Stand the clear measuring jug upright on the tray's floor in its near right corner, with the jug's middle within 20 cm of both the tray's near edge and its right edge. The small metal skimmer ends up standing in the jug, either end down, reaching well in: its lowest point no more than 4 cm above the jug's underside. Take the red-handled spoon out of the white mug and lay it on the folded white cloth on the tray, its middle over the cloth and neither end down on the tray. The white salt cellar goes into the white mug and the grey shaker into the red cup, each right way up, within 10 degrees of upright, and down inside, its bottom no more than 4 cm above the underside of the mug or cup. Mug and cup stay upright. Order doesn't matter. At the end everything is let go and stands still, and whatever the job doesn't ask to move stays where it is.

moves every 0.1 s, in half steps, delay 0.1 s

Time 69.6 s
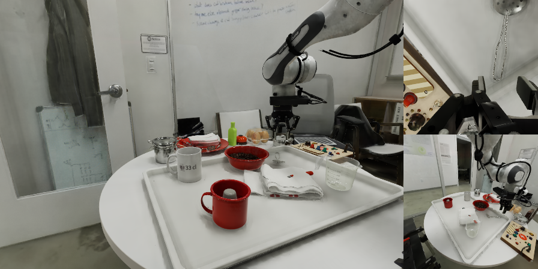C515 R582565460502600495403503523041e604455353

R484506515490506509500
R486504509490506507500
R487502504492504507500
R485500500492502509500
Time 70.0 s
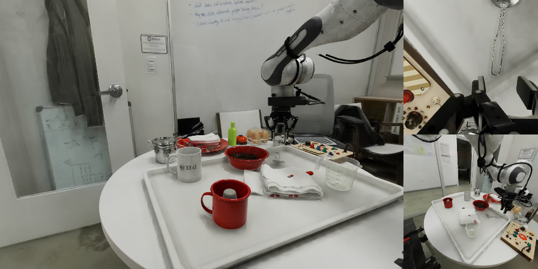C515 R582566462501600495403503525041e604459355

R486498496492502509500
R487496493492502509500
R487496493492502509500
R492496494494500506500
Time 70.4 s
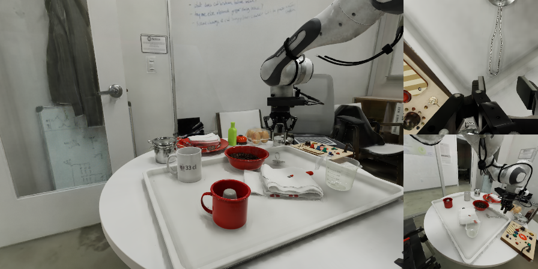C515 R581566463500600494404502526041e604461355

R495500497495498504500
R497502499
hold
hold
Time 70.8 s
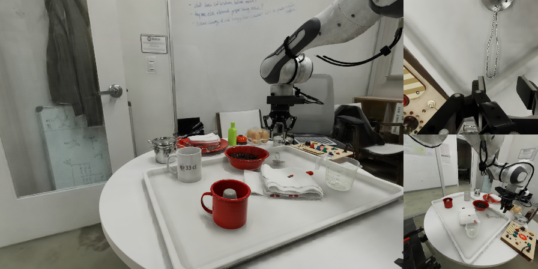C515 R580565462498600491404500527041e605462356

hold
hold
hold
hold
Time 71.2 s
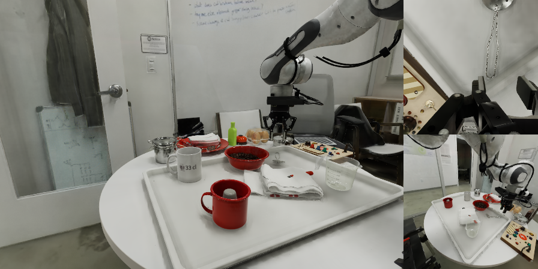C515 R580566463498600491403500526041e605463356

R497518482500506500490
R494536466500510500490
R493562464500510500493
R493576471504508499500
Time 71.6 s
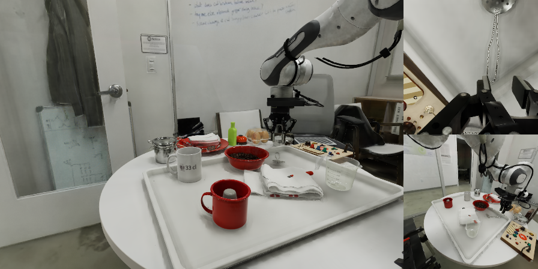C515 R580568461497599490404500527030e604463356

R492578480504506499500
R492576488506506498500
R492554496506506498500
R492532500506506500500
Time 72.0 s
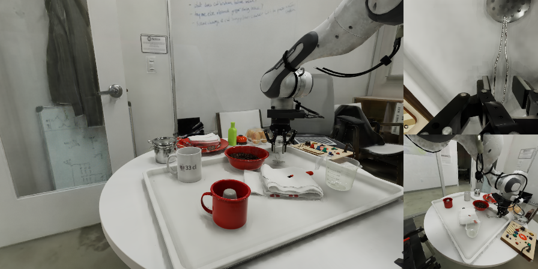C515 R580579457497599489404501528030e604465356

R490512503506504500500
R500500500500500500500
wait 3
R497502499504502499500
R496504499506504500500
R496504499506504500495
R494504500506504500495
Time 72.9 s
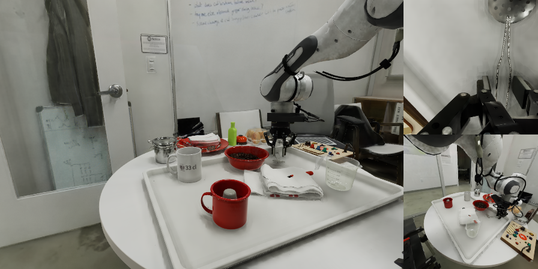C515 R580581457497599489404501528030e604467357

R496504499506504498472
R495506497506504498475
R497506497506504498479
R497506497506504498487
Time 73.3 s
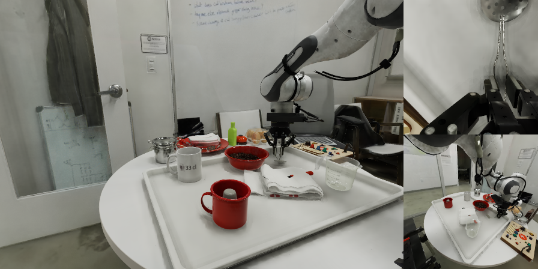C515 R580581457497599489404500528014e604467357

R497506497506504498487
R495506497504504499487
R499484490
R501460483
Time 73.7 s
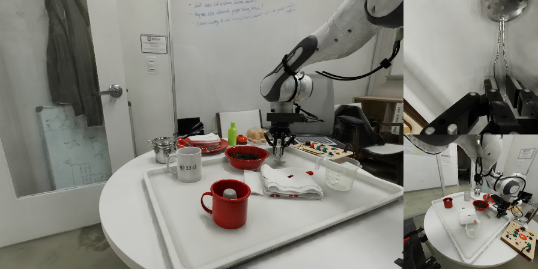C515 R580581457497599490404500529014e604466356

R506432467
R516404451
R522396441
R526396434
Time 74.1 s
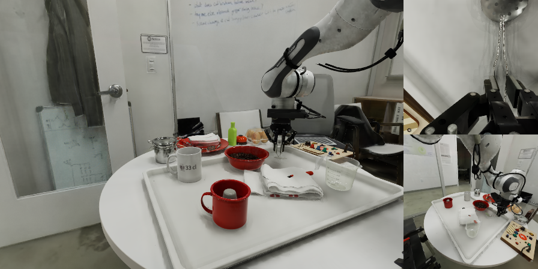C515 R580575455497600492405500530014e604459354

R520426444
R514454458
R508478470
R505492482
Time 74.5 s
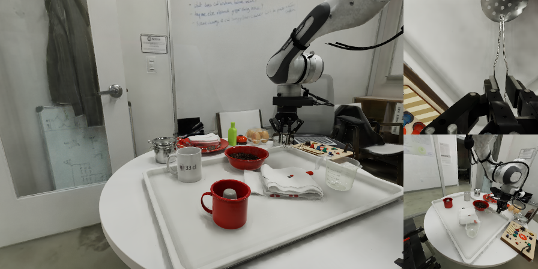C515 R582565449497600491405500531014e605447350

R503494489
R502492493
R501488497
R502488499
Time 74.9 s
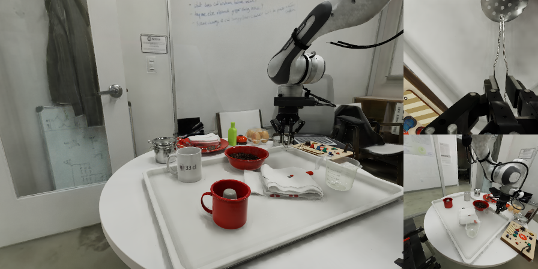C515 R582565448497600491405500531014e605445349

R500490500
hold
hold
R502504499
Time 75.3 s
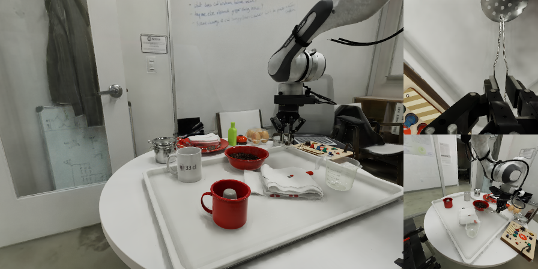C515 R582563448497600491405500530014e605444348

R502504499
hold
hold
hold
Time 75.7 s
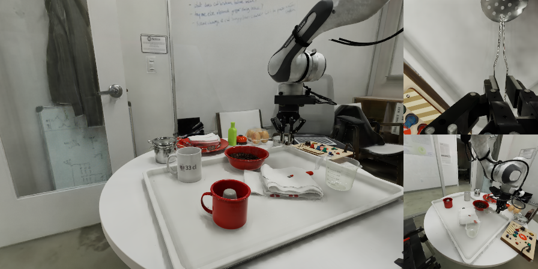C515 R583564447497600491405500530014e605443348

R511484482508508491490
R522466462514516485490
R533442437522526476490
R539420417527530471490
R543410403530534468490
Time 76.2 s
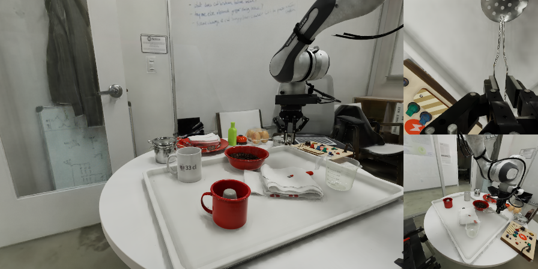C515 R586561445504600498407505537014e603438343

R545406394532536469490
R544414392532536469490
R543424395533536471490
R539434402533534473490
